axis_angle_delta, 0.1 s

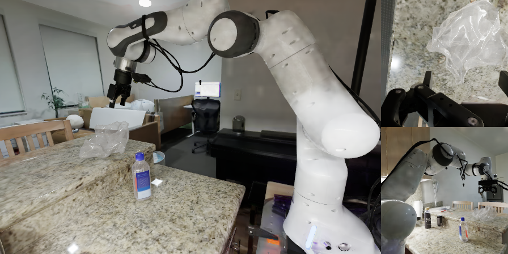R 786 -39 211, 30 11 -95, -31 95 1, 87. Camera 115 544 315, 43 -87 -24, -90 -44 -1

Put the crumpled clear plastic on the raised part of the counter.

position: -1.1 -0.3 -0.3; rotation: -0.41 0.70 -0.59 1.2; gripper: 8.8
